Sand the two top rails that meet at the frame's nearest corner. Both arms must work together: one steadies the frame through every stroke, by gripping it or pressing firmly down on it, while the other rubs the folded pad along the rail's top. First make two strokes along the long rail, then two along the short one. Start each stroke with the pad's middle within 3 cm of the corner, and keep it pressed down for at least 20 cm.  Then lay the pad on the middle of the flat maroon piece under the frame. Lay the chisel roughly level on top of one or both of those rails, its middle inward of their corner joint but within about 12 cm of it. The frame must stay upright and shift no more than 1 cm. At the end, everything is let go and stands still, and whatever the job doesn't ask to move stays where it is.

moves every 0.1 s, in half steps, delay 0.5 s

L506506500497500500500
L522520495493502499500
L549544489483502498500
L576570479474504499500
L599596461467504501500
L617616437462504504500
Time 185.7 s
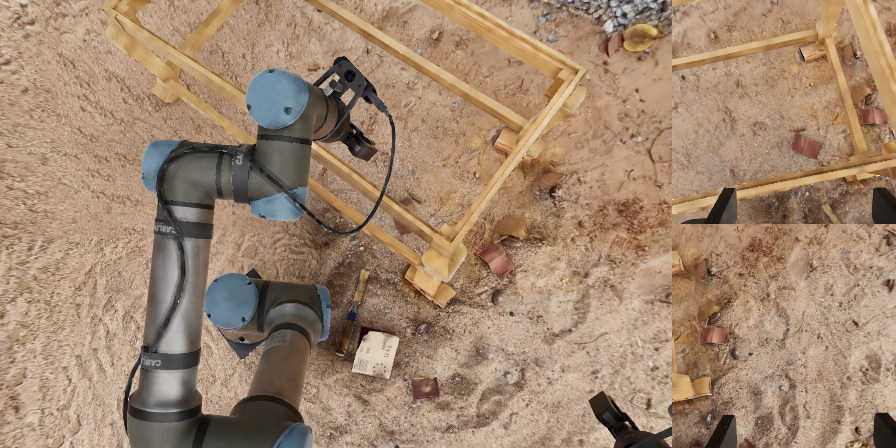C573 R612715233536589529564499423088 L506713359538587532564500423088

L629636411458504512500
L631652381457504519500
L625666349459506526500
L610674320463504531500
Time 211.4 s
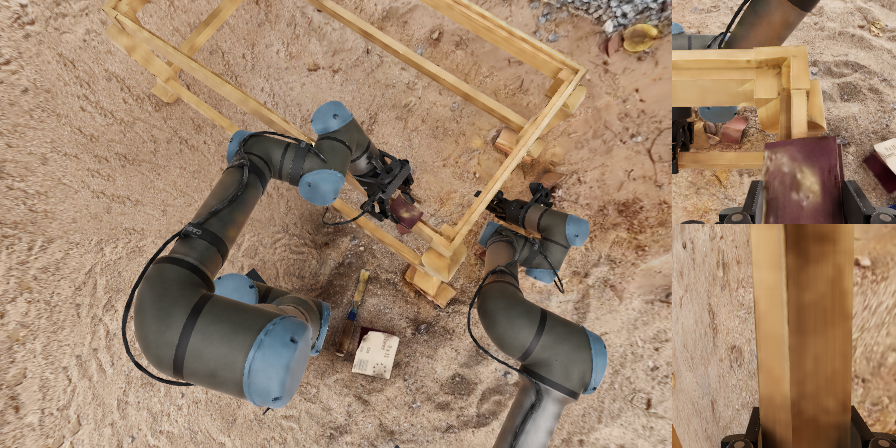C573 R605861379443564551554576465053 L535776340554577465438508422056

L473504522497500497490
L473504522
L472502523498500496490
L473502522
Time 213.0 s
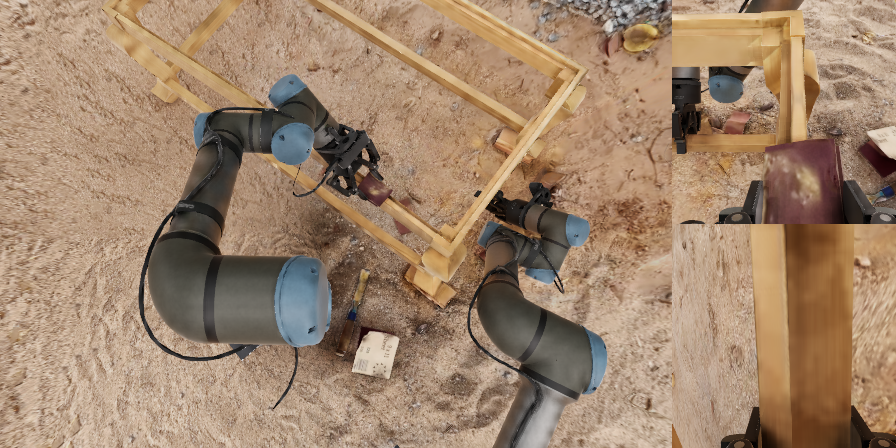C573 R605861379443564551554576465053 L518777354559569459438507422056

L497466503497456497490
L497468503497456497490
L499468502498456499490
L499468502497456497490
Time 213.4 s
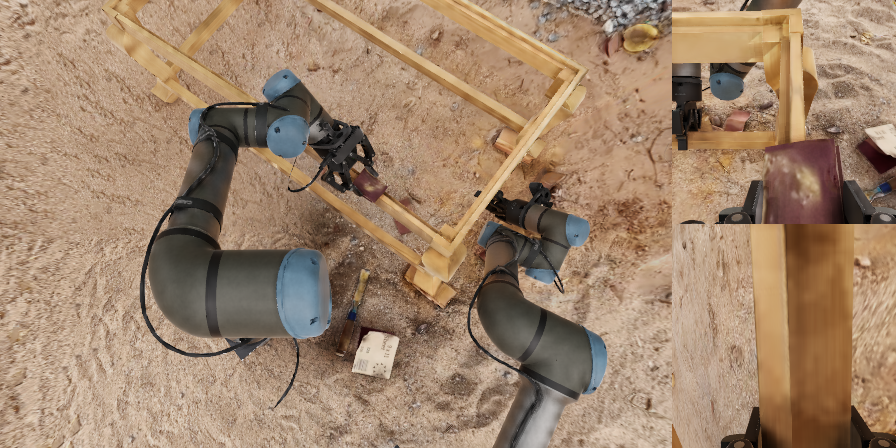C573 R605861379443564551554576465053 L516776356560569459438507422056

L499480502498474499490
L499492502498490499490
hold
hold
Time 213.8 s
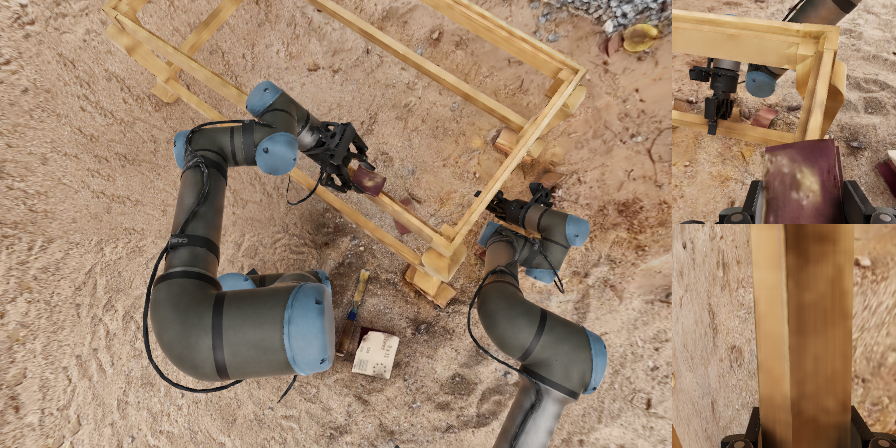C573 R605861379443564551554576465053 L515770356569568475460506408056

hold
hold
L501500498
L507502495499500504490
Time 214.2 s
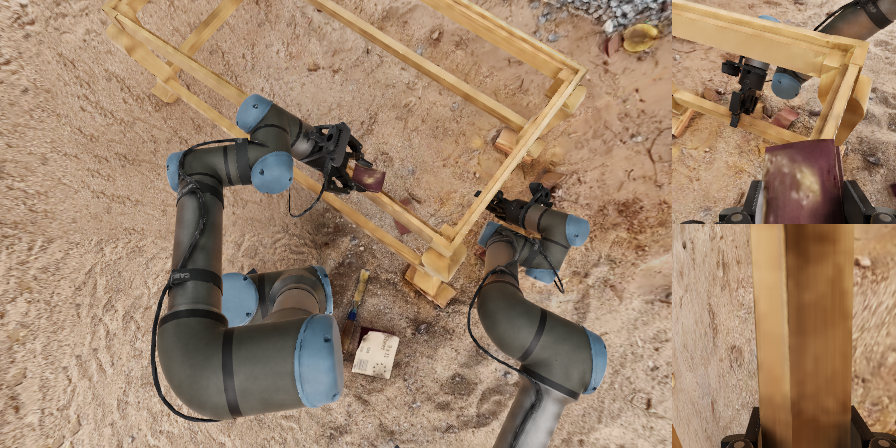C573 R605861379443564551554576465053 L515767356573567485475505403056

L513506488497502510490
L521510479494502516490
L525512474493502518490
L530514471493502520490
L536516468495500525490
L541514467496498529490
L546512465499496528490
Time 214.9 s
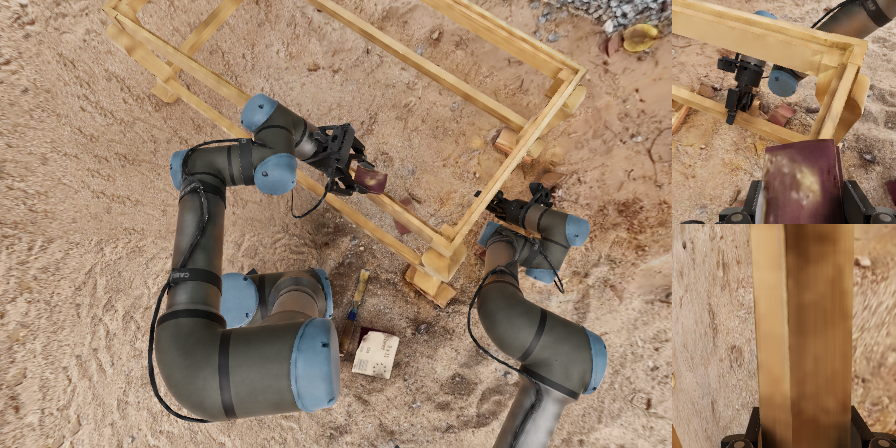C573 R605861379443564551554576465053 L516767355570569483474503404056

L548510465501494527490
L554506462503492527490
L557502462508488525490
L562496461511486520490
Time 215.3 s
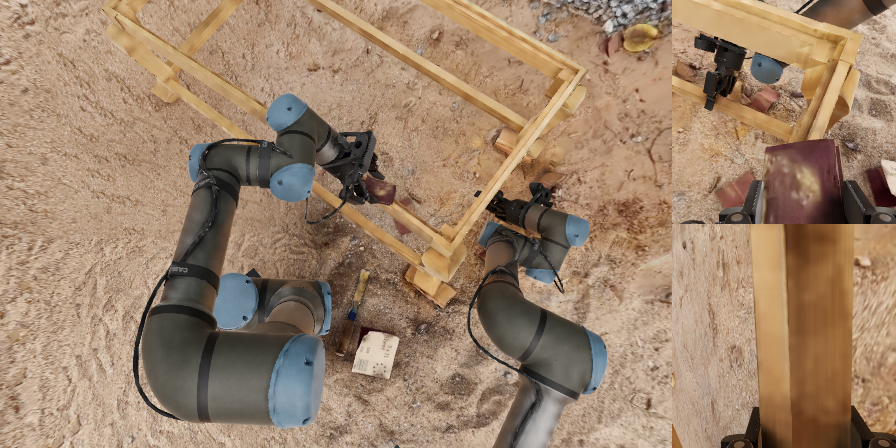C573 R605861379443564551554576465053 L522770349559578480473495404056

L565492458513484516490
L569486456514484512490
L568482455515482507490
L566478454516482503490
